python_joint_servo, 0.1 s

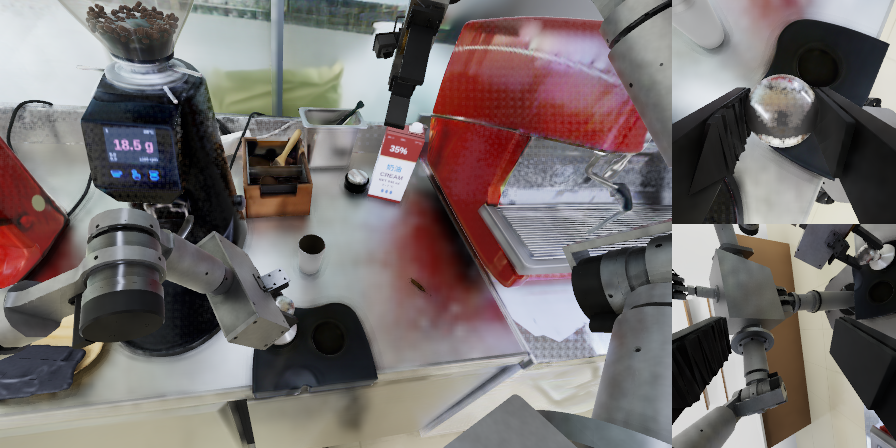R joints 49 61 -100 -43 -138 128 -50, 510 -315 407, -68 58 -45, 35 -27 -89, 72. L joints 0 100 -34 -81 -53 82 -14, 454 -129 97, 4 -50 -87, -100 -9 0, 42. Base. Head -30 48. Camera 210 -25 574, 57 -42 -71, -47 -87 14
right.servo_j([0.859, 1.062, -1.750, -0.752, -2.407, 2.236, -0.872])
right.gripper.move(0.072)
left.servo_j([0.006, 1.742, -0.590, -1.416, -0.922, 1.435, -0.250])
left.gripper.move(0.042)
base.move(0.000, 0.000, 0.000)
head.move(-0.522, 0.837)

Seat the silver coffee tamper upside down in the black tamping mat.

left.servo_j([0.028, 1.738, -0.580, -1.406, -0.913, 1.412, -0.237])
left.gripper.move(0.000)
base.move(0.000, 0.000, -0.001)
